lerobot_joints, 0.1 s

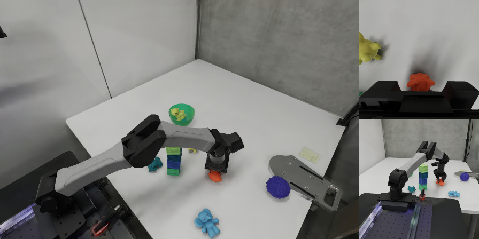R joints -26 163 135 -44 -14 -51, 506 -243 27, 36 9 -93, 43 -90 8, 37. Camera 108 -412 731, 52 51 -69, 70 -71 0
{"j1.pos": -26.3, "j2.pos": 163.3, "j3.pos": 134.6, "j4.pos": -44.5, "j5.pos": -13.7, "j6.pos": -50.9, "grip.pos": 50}

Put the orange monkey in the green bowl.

{"j1.pos": -26.2, "j2.pos": 161.3, "j3.pos": 132.6, "j4.pos": -44.6, "j5.pos": -13.6, "j6.pos": -50.8, "grip.pos": 0}
